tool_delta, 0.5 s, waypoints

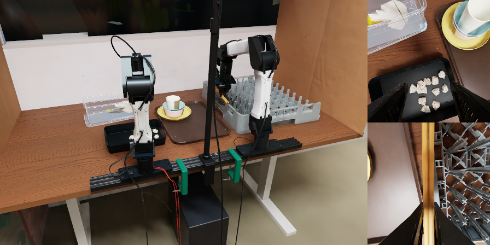R 200 551 1292, -1 98 20, 98 -3 19, 14. L -185 517 1135, -1 86 50, 100 0 2, 60. Camera 688, 0 49 87, 100 0 0

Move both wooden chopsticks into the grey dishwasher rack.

R555569507505503489486 L500500500500500500500
